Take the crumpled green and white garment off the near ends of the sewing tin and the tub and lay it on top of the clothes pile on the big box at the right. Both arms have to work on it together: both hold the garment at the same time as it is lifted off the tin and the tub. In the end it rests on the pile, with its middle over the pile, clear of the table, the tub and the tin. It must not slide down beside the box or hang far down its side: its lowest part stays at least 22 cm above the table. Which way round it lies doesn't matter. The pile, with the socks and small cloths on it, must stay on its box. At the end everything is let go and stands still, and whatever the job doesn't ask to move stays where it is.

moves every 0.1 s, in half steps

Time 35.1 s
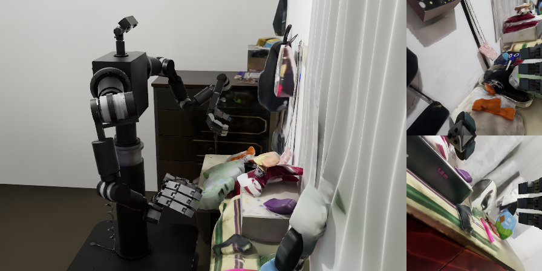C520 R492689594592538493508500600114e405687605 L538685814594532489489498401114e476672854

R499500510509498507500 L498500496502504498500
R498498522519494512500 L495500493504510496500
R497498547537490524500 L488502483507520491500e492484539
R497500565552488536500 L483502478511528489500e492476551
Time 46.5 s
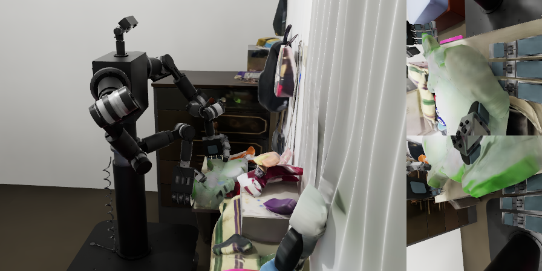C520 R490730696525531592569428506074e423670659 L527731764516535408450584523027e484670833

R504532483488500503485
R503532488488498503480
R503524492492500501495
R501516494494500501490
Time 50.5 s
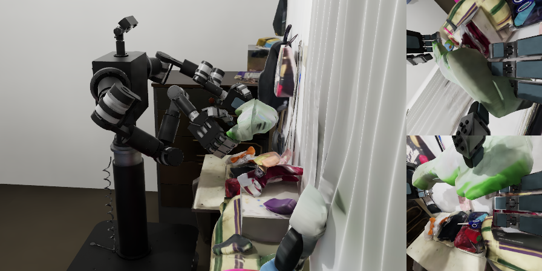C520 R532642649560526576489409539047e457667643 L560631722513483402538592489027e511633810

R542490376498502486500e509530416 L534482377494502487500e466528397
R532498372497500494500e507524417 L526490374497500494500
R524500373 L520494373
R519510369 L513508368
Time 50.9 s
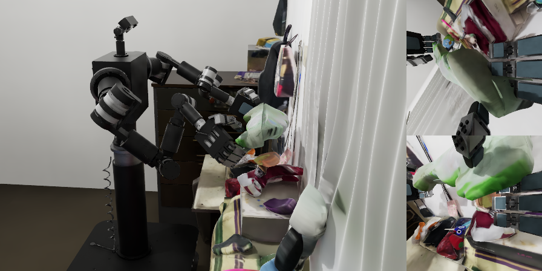C520 R538641622561524576485410540047e459672625 L566631695513482402541590489027e503634788

R516524371 L511520370e433490387
R511552404 L507548403e436508417
R507574435 L501570434
R501582470 L502582468
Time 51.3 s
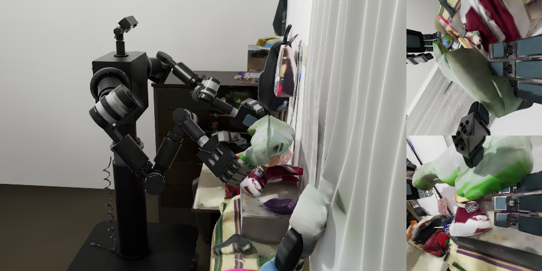C520 R540653604561523576485410540047e449678610 L569641678512481403542590488027e493634772

R499576488500500504500 L501576488500502504500
R498562498501500508500 L500562496501502506500
R496548500499500508500 L500552498501500508500
R496536500499500508500e479508514 L498544498501500508500
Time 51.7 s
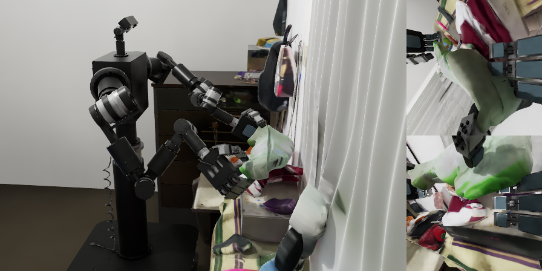C520 R540663604560525576488409540047e441682607 L569652677513482402539591488027e490636771

R494534501501500508500e482506518 L496538498501500506500
R494528501 L496532500
R496528500500500504500 L498532500500500504500
R496526500 L498528500
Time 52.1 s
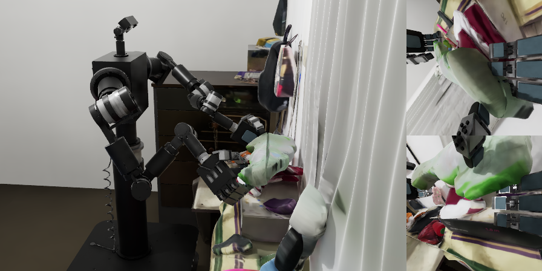C520 R539670604559528576492408539047e437683609 L568660677513483402535593488027e489638771

R496522500 L496524500
R498514500 L498514500
R500504500e497500510 L500504500
Re499500512
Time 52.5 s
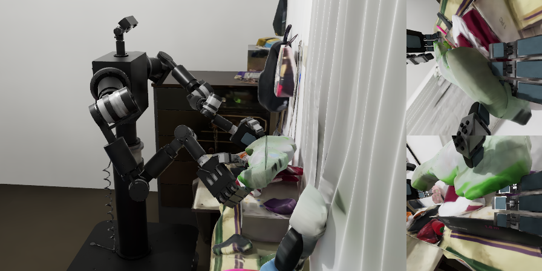C520 R539672604559528576493408539047e435684609 L568663677514483402534593488027e488639771

hold
hold
hold
R491494509501500506520
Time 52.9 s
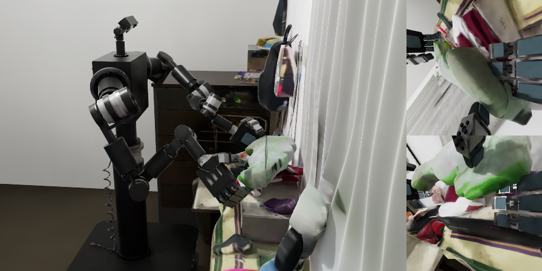C520 R539672604559528576493408539047e435684610 L568663677514483402534593488027e488639771

R484488520501500508520 L500502500
R484484520501500508520 L500506500500500502500
R486488516501500510513 L500506500
R486490500501500510514 L500508500500500504500
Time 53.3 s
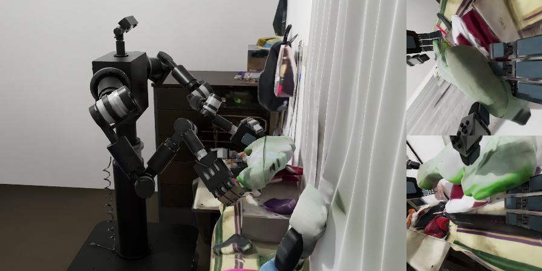C520 R536671607557532576499408539082e440682614 L568663677514483402534593489027e488639771

R483492490501500510509 L500510500
R477492478503500508508 L496510502501500506511
R474492467503502508505 L490510503501500508511
R469492457 L481506506501500510522
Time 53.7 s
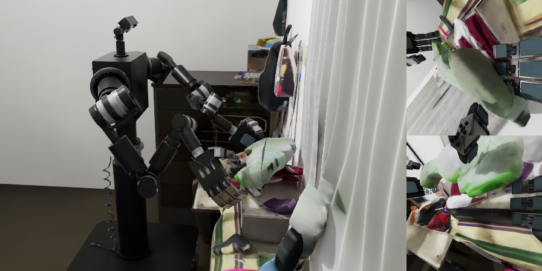C520 R530669602554535576506408538097e444681612 L566664677514484402530595489045e488639771

R465490454 L473502507501500512519
R465488456e485504488 L477498507501500512521
R465486458e487502495 L480494502501500512513
R470484467 L492492515501500510509
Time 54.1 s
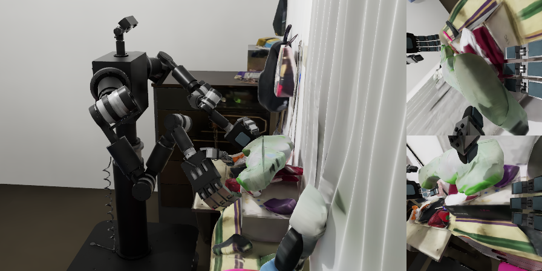C520 R523666594554535576506408538097e443681609 L562665678515487402522597490073e489640772

R475482475 L501492526501500508505
R482482482 L509496543500498504505
R487484487e510496515 L510498551500500504500
R493492495e503498526 L510498555
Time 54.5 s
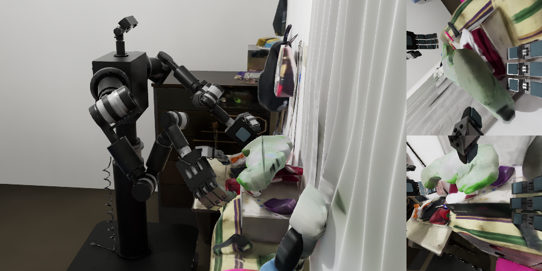C520 R519664590553536577507408539097e444680608 L563662685515487402518598490082e493642779

L508496555
L504490556
L503486558
Re498500516 L502492534
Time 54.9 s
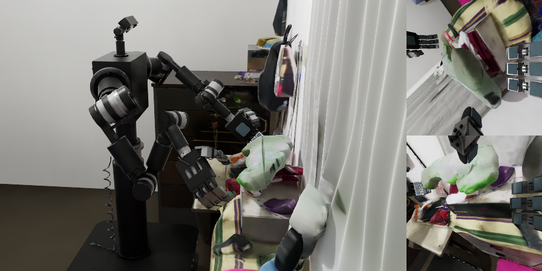C520 R519663590554535577507408538097e444680610 L564660698516487402518598490081e498646789

Re498500516 L501500512
hold
hold
hold
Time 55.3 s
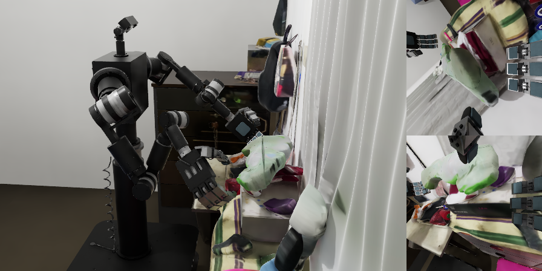C520 R519663590554535576506408538097e444680612 L564660699516488402518598491081e499646791

hold
hold
hold
hold
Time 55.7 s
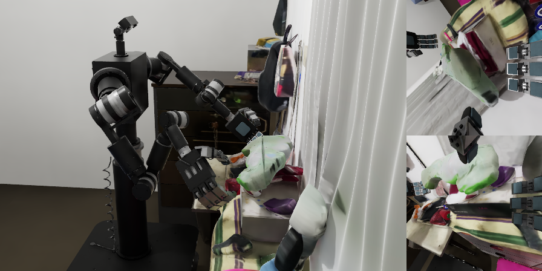C520 R519663590554535577506408538097e444680612 L564660699516488402518598491081e499646791

hold
hold
hold
hold
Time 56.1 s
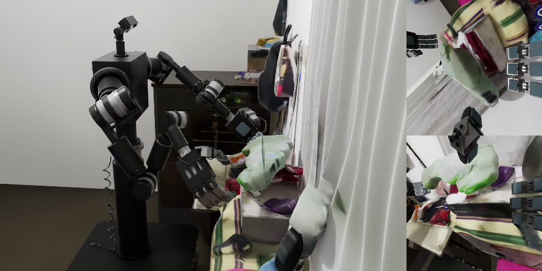C520 R519663590554535577506408538097e444680612 L564660699516488402518598491081e499646791

hold
hold
hold
hold
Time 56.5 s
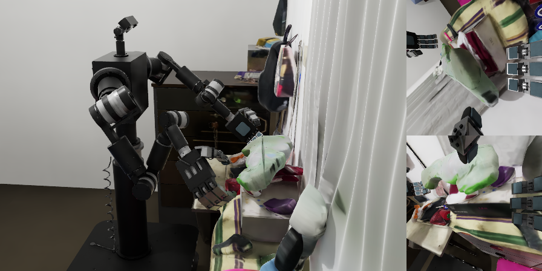C520 R519663590554535577506408538097e444680612 L564660699516488402518598491081e499646791

done
